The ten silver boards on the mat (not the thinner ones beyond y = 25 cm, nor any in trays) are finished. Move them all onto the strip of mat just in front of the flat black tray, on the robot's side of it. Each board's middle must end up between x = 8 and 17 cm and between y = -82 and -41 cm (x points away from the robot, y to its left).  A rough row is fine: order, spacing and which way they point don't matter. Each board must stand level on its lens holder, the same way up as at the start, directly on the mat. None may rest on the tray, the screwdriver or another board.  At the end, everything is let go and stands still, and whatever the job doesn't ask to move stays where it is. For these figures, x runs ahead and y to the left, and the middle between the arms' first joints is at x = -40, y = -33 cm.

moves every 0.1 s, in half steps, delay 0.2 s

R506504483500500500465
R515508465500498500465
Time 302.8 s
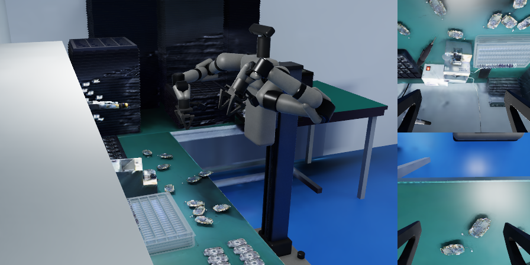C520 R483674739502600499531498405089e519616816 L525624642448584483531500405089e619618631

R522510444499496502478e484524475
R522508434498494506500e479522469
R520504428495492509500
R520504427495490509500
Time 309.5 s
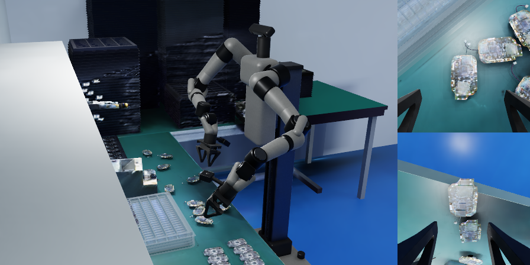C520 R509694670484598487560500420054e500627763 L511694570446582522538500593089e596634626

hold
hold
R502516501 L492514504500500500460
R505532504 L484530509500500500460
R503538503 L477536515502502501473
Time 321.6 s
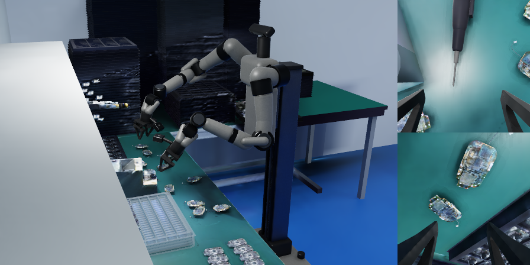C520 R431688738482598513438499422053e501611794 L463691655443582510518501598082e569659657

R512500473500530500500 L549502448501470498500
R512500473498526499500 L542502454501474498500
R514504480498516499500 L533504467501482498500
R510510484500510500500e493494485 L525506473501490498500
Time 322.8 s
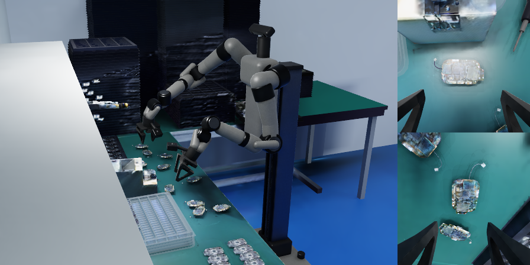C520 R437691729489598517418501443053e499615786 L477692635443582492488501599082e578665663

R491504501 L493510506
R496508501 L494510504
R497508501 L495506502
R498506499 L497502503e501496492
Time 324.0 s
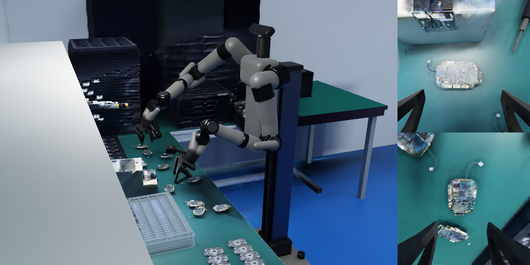C520 R436692729488598517418500443053e499614785 L476695636443582494489499599082e577664663

R503518499500502500500 L491512495
R505534498500504500500 L484526490
R507544498501504498500 L483534489
R504540499501504498500 L481526495500502500500
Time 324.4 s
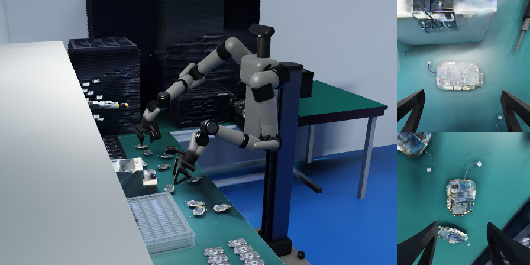C520 R435694729488598517417499444053e499615785 L475697635443582494489500599082e577664662

R500530500 L481520495
R498522499 L484516496
R500514500 L487510500
R500512500 L489508500
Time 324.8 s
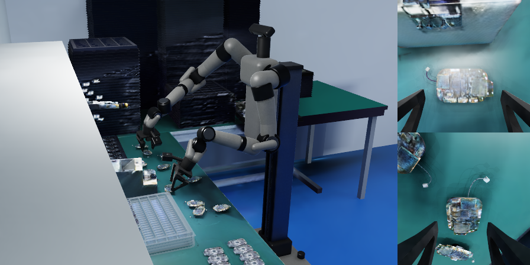C520 R436701729489598518416500446053e499619783 L472702633444582495490499599082e575664662

R496508501 L490506498
R497510501 L492506499
R496508499 L492506497
R496508499 L492506497
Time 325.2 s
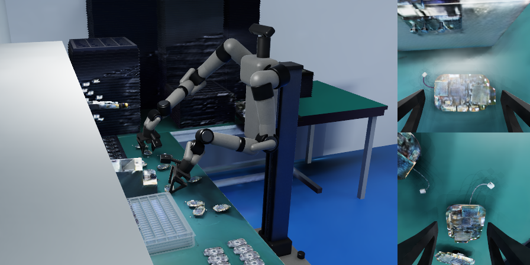C520 R437704730489598518415500447053e499620782 L471704633444582495490499599082e574664663

R496506499 L492506497
R496504499 L492504499
R497500497498500499470 L496502501497500501470
R497498497497500501470 L496498501497500501470
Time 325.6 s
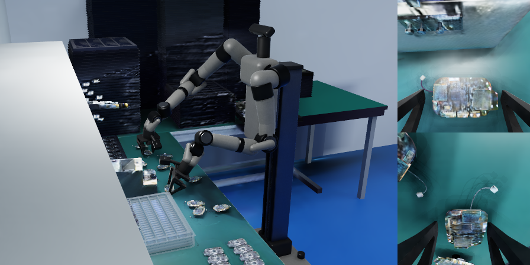C520 R436706730489598518415501447053e500621782 L470706633444582495490499599082e573664663

R497498497497500501482 L498498499498500499482
R498498499500500500488 L499500502500500500487
R500498500500500500488 L499500502500500500487
R501498498500500500488 L499500502500500500487
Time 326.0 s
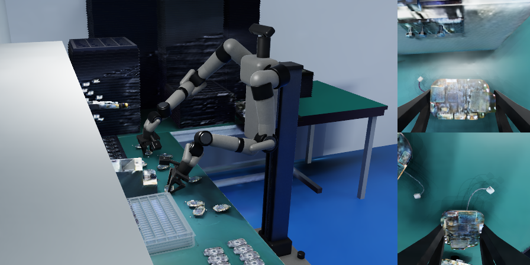C520 R436706730489598518415500447036e500622781 L469706633443582494489499599065e573664663

hold
hold
hold
hold
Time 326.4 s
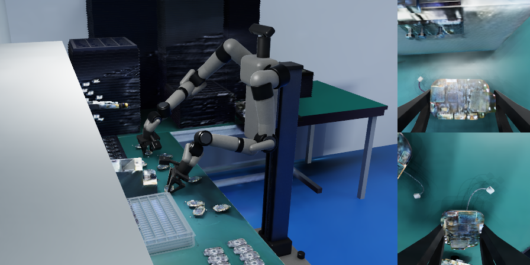C520 R436706730489598518415500447036e500621782 L469706633443582494489500599065e572664663

R500488500 L500480500
R500476500 L500460500
R499462504 L490446516
R496454511 L480446531500504500490
R487456525 L473464550500508500490
R483466536 L467478556499510502490
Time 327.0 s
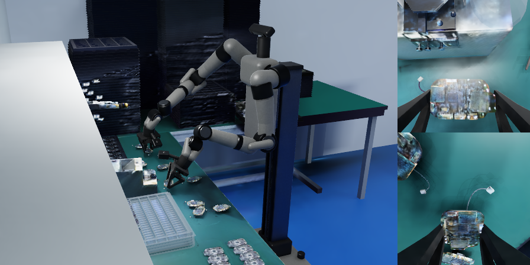C520 R436702730489598517416500446036e500620783 L468699635443582495490499599065e571663663

R485476546 L467488560500510500490
R483482547501504498490 L468494559498510499490
R479484546 L468496559498512499490
R478490547 L467498560500514500490
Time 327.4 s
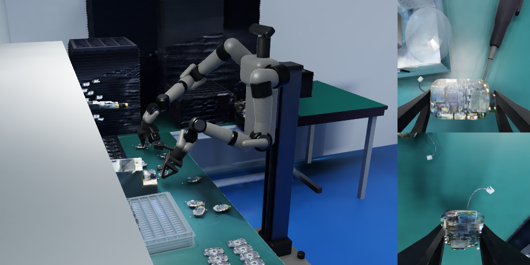C520 R434697736489598518415500448036e500616788 L462695647443582499498499600065e566662664

R481496553502504501490 L466498558500514500490
R480498550 L464496559497514501490
R480498548500504500490 L461494560497514501490
R480498548 L461494560499512502490
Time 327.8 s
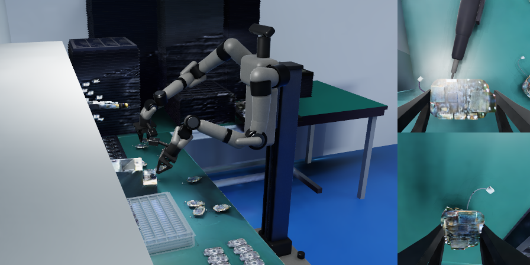C520 R430695745489598518414500449036e501613791 L456696661444583505508499600065e561661666

R481502551500504500490 L461492560499512502490
R484504550 L463494561499514502490
R484504550500504500490 L463494561499514502490
R484502550 L461494560499514502490
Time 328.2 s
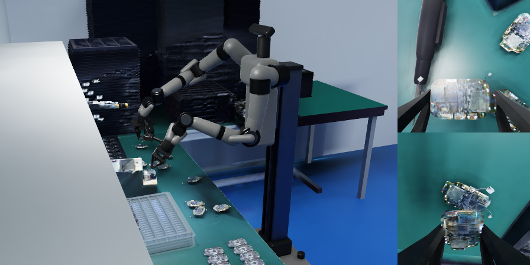C520 R426694754490598519413500451036e501612793 L449696674445583511517499598065e555658669

R482502549498504499490 L462494563499514502490
R484502550 L462492563499514504490
R484502550500504500490 L461492565499514502490
R485502548 L461494565501514503490
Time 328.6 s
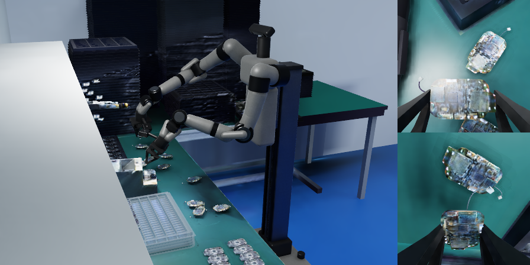C520 R423695763490598518412500453035e502611795 L443696686446583516527499596065e548655672

R483506547500504500490 L461492565501516503490
R483508547 L461492565499516502490e458466515
R484508545500504500490 L463494567500516500490
R486518538 L462494569504512501490
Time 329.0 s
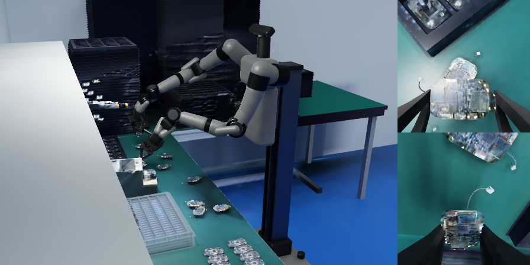C520 R419695773491598519410500456035e502611796 L436696699448583521537500593065e541650676

R487528529 L465500568503510503490
R492532521 L470504559501508503490
R498526512 L478502537
R497520501 L484508522499502502490
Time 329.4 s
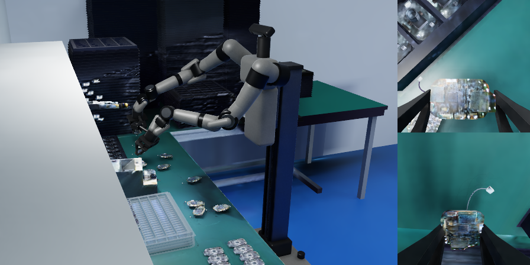C520 R416698781491598520409500458035e502612795 L430697712450582526545499589065e534643681

R497518497 L486518510
R499518496 L491526507
R501516496 L493520506
R501510498 L494512504
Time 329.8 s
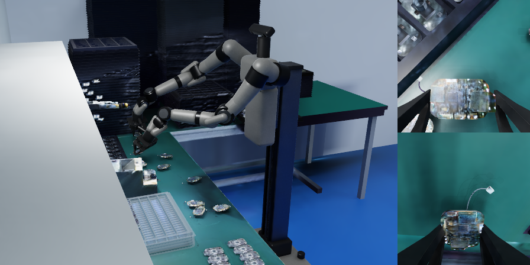C520 R416702783491598520409500458036e501615793 L427700717450582527547500588065e530640685

R499508497 L496508501
R499508497 L496510499
R499508497 L497510497
R501508498 L497510497
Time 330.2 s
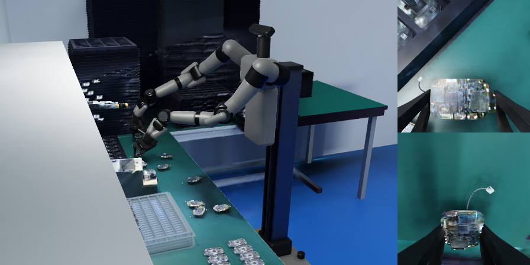C520 R416704782491598520409500458036e501616792 L426703718450582527547499588065e529639687

R501508498 L497508497
R500508500 L497508497
R499506497 L497506497
R499504497 L497502497
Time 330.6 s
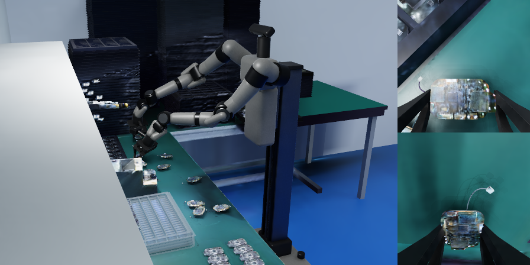C520 R416705782491598520409500458036e501616792 L426705718450582527547499588065e529638687

L497498497
L497498497
L497498497
R500500500498500499519 L497498497500500500519
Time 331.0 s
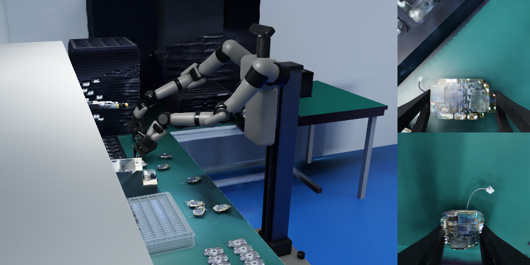C520 R416706782491598520409500458036e501617791 L426706718450582527547499588065e529638687

R500500500498500499519 L498500499500500500519
R500500500500500500516 L500500500500500500515
hold
hold
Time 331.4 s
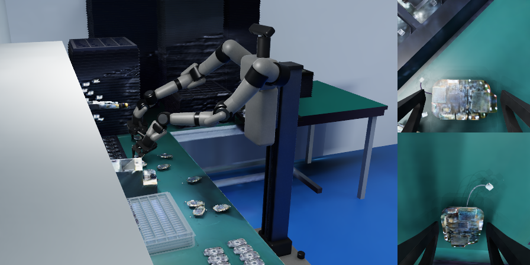C520 R416706782491598519410500457052e501617791 L426706718450582527546500589081e528638687

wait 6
R500494500 L504490501
R501490498 L508478503
R501482498 L516460497
R502476505 L526452488
